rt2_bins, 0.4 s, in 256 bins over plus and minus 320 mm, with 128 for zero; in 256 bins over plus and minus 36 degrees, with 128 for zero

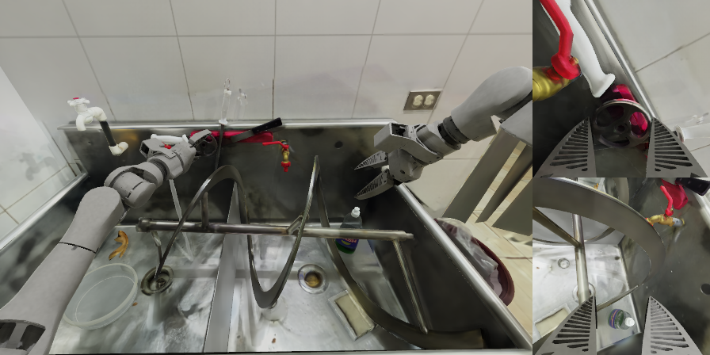R 543 -242 465, 45 35 -82, 89 -23 39, 83. L 765 260 477, 95 -25 -16, 2 -50 87, 97. Base. Camera 52 28 838, 81 0 -58, -1 -100 -1

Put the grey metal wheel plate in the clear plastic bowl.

0 128 128 128 128 128 128 76 127 128 128 128 128 128 138 128 128 128
